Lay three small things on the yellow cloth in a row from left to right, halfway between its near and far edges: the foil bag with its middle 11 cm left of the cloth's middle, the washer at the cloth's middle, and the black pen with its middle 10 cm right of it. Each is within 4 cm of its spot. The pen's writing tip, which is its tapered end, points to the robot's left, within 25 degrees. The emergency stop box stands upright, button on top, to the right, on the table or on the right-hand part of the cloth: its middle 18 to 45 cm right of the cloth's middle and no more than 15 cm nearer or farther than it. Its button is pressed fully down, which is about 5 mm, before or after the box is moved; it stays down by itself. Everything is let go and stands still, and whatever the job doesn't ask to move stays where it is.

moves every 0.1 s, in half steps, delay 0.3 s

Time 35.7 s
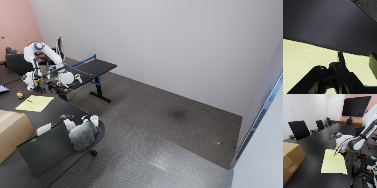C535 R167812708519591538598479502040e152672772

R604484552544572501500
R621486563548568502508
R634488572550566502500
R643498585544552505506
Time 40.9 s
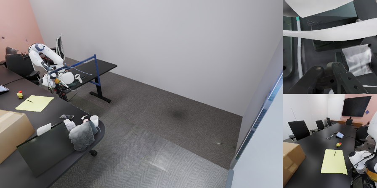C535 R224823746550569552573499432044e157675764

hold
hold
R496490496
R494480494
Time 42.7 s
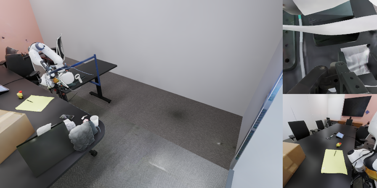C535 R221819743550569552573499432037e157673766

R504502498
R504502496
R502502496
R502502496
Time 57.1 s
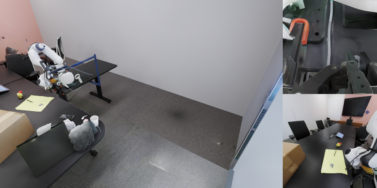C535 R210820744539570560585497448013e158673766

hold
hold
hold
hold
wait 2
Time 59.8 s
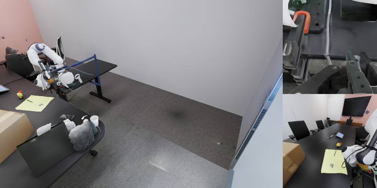C535 R205816735540569560585496448013e157673766

R393504390479500520500
R393506390476500522500
R393506388476500522500
R393508384476500522500
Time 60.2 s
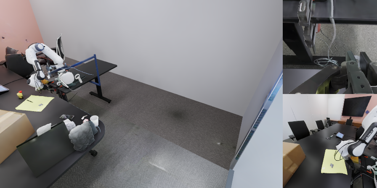C535 R190812719537576554584497446013e156674766

R392512380475500520500
R394520378479500516500
R396526376483500513500
R400536379491500509500
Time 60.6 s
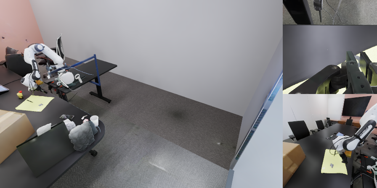C535 R174811703531584544583499445013e155676765

R407544387496498506500
R420546400
R429548409
R446550430
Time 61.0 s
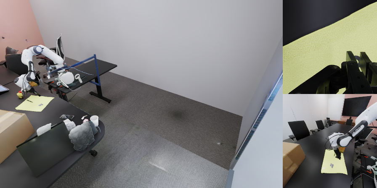C535 R159812687526589537583499444013e152682760

R458550445
R471552462
R480552475
R485546483
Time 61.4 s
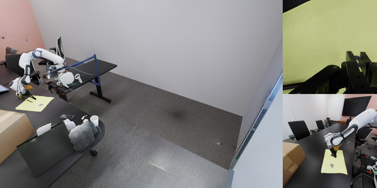C535 R150818676526589537583499444013e149694753

R487538489
R489524491
R489516491498496504500
R487510491498496506504
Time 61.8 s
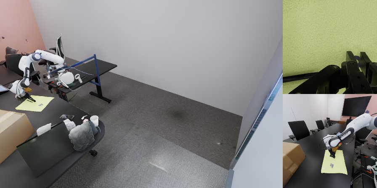C535 R148824673527589537583498444013e148701750

R487508491498498506500
R489508493498498506508
R490508495498498506500
R490508495498498506500
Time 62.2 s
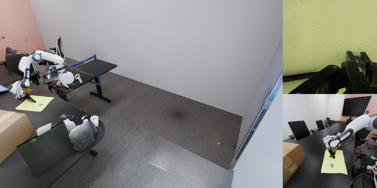C535 R148826673527589537583498444015e148703749

R490508495498498506500
R492508495
R496508494
R498506494
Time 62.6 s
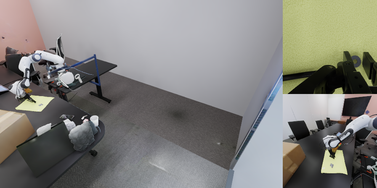C535 R148826673527589537583499444022e148703749

R500504494
R500502496
hold
hold
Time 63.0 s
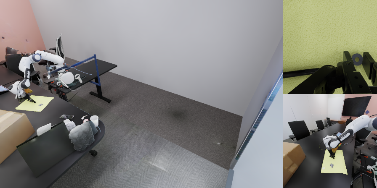C535 R147827672525589537584500445022e148703749

hold
hold
hold
R500488502
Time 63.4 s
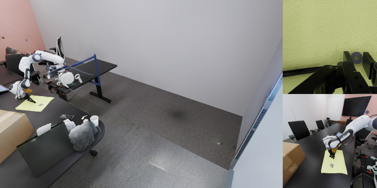C535 R147827672525590537583500445022e148703749

R500476502
R500442502
R500408502
R502362506494498504526
R507326511487500507526
R510318521481500512540
R511322533477500514534
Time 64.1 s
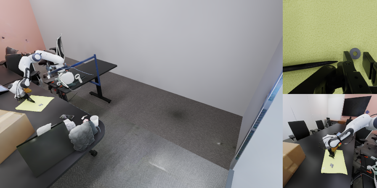C535 R146822670523591535583500445023e149700750

R513354541479502514537
R514384545483502509528
R516422545490502505522
R515448541494502500513
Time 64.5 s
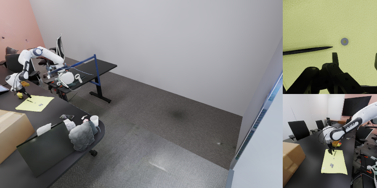C535 R145798666516595525584500445059e153685757

R515472533
R514486527
R514494523
R514494521
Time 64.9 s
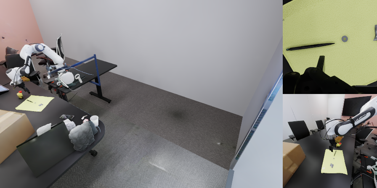C535 R145786668511597520584501445086e157674765

R514492519
R509490517
R507490513
R503492508
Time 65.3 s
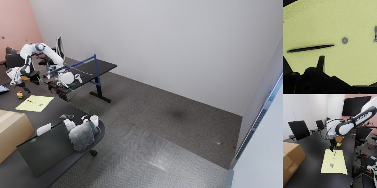C535 R145786670512597519583501445086e158673766

R502496502
hold
R500504496
R500504496
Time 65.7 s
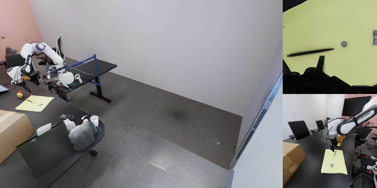C535 R146784672513597519583500444086e158671768

R498504496
R498504496
R498504496
R498504496
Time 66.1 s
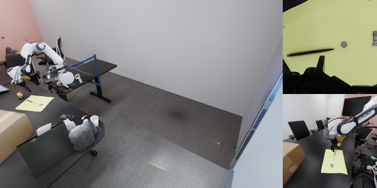C535 R147784672513597519583499445086e159670768

R498504496
R500502496
R500502496
R500502496
R500502496
R500502496
R498500496
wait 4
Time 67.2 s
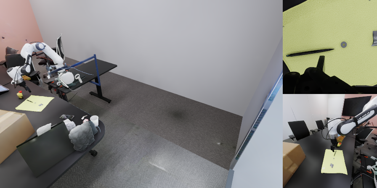C535 R147785672513597519583499445086e158671768

hold
hold
hold
hold
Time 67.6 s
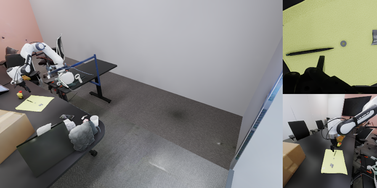C535 R146785671514597518583499445086e158671768

hold
hold
hold
hold
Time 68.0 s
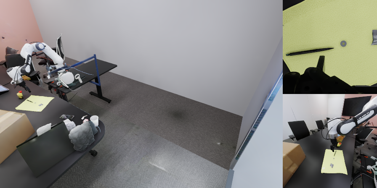C535 R146785671514597518583499445086e158671768

hold
hold
hold
hold
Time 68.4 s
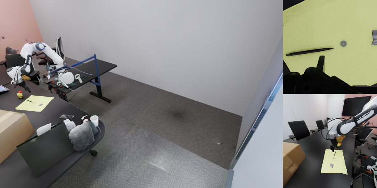C535 R146785671514597518583499445086e158671768

done
